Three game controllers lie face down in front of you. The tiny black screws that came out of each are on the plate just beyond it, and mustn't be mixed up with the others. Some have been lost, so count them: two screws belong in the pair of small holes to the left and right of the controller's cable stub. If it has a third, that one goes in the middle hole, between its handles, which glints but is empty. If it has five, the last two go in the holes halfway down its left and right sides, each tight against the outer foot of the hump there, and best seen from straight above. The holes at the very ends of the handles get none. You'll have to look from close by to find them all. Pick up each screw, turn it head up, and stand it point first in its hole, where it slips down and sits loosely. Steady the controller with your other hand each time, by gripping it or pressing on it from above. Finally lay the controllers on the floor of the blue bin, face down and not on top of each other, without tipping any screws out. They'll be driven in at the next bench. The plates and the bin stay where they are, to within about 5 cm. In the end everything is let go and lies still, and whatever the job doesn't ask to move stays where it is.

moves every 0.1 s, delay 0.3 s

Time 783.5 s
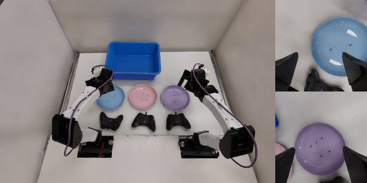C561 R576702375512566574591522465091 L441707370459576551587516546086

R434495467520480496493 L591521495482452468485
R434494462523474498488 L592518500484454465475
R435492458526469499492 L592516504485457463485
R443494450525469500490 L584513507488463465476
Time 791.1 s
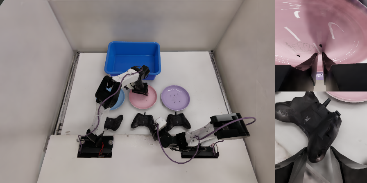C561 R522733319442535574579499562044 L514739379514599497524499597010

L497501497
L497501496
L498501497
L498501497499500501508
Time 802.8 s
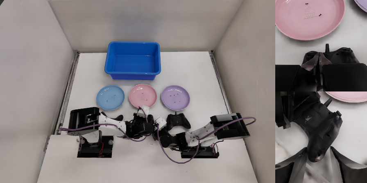C561 R522732320442535574579499562043 L507728340524537590596506472003

hold
hold
hold
L500496499
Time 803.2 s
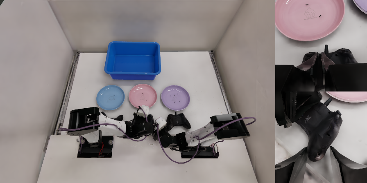C561 R522732319442535574579499562043 L507727340524536590596505472009

L501491499
L503483498499501502500
L505476498499502503500
L511475499491509507500
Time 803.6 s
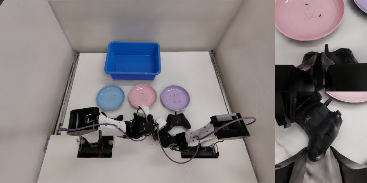C561 R522732319442535574578499562042 L507728340524537590596505472008

L515478500483516511500
L516480508473522514500
L517482512466527516500
L514485512462531519508
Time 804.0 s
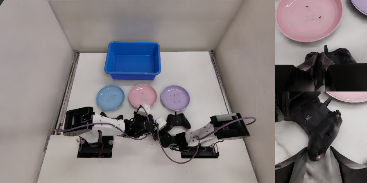C561 R522732319442535574578499562042 L507723340526541587595507469008

L512489508460533520508
L507500501460535525509
L500508497460536528500
L495511495462535530505
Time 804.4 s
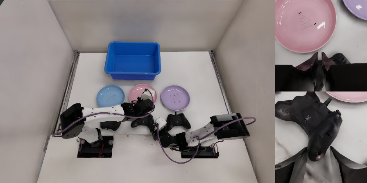C561 R522732319442535574578499562042 L511714349532566568588505453013

L491509497464533531500
L492511500469531531500
L491514503472530531500
L497525508477529527500
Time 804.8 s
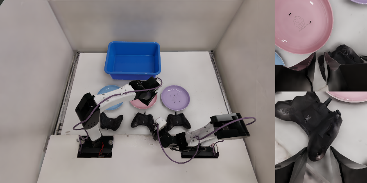C561 R522732319442535574578499562042 L514713355528589536575504433019

L503534515481528523500
L506539517487521517500
L507540517491515511500
L500531509494508507500
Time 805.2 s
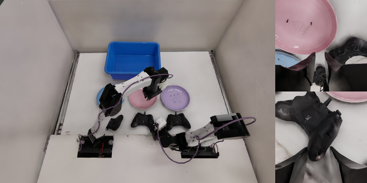C561 R522732319442535574578499562042 L516717361507599509555504416021

L496521506496504503500
L496510503498503501500
L498505502
L499505499
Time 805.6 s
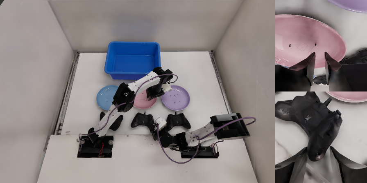C561 R522732319442535574578499562042 L519732368494600499540501409021

L500505498
L500505498
L500504498
L500504498
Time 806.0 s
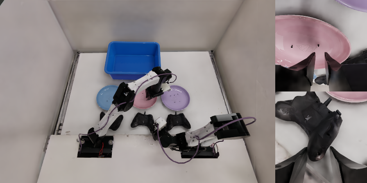C561 R522732319442535574578499562042 L518732369494600498540501408021

L500504497
L501503498
L501502498
L502501499
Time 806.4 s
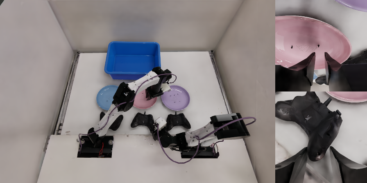C561 R522732319442535574578499562042 L518733369493600498539501408021

L502501499
L502501499
L502501499
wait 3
L501498500
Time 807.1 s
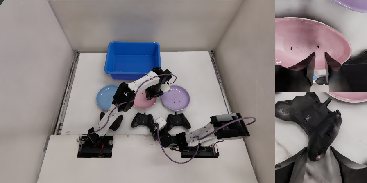C561 R522732319442535574578499562042 L518734369493600497538500408021

L501498501
L501498501
L501502503
L501506504501499499500
L501508505
L501509504
L499510502
L498511501
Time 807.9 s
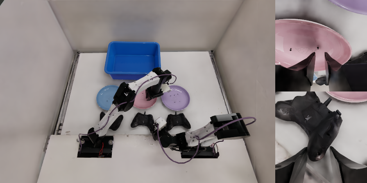C561 R522732319442535574578499562042 L518734369493600497538500408021

L496512500
L496512499
L494513498
L493514497
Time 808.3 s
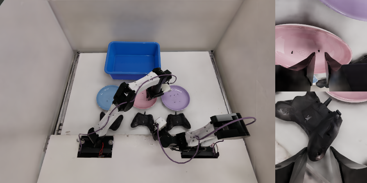C561 R522732319442535574578499562042 L519735370495600498538500408021

L494511498
L496507499
L497503500
L496503500
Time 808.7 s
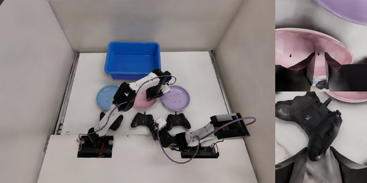C561 R522732319442535574578499562042 L518738369494600498538500408021

L496503500
L496502499
L496501500
L496501499
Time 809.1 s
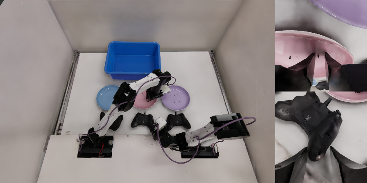C561 R522732319442535574578499562042 L518739369494600498538500408021

L496501499
L496501499
L497502500
L498502501
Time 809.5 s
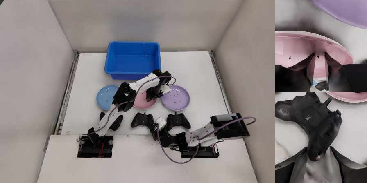C561 R522732319442535574578499562042 L518739369494600498538500408021

L498502501
L498501500
L498501500
L498502500
L498502500
L498501501
L498501501
L498501501
L497496499499500502500
L497491498
L498489496
L500487494
R500500500500500500507 L503486495
L507486497501501499500
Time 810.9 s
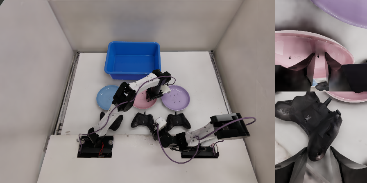C561 R522732319442535574579499562042 L518739369495600498538500408021

L506489503502500498500
L503494508503500498500
L503495508503500498500
L503497508502500498500
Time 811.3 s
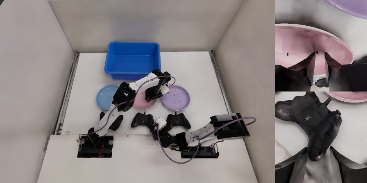C561 R522732320442535574579499562042 L517738368492600496538499408021

L504499506502500498500
L505501505502501498500
L505503503
L504505501
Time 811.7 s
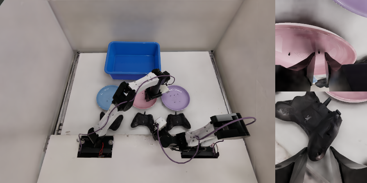C561 R522732320442535574579499562042 L516738369492600496539499408021

L504503501
L504501501
L503501500
L503501500
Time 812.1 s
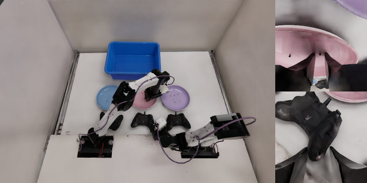C561 R522732320442535574579499562042 L516739369493600496540499408021

L503501500
L503501500
L503501500
L503501500
L503501500
L503501500
L502501501
L502501501
L502501502
L501495500500500501500
L500490498
L504488496
L507486494
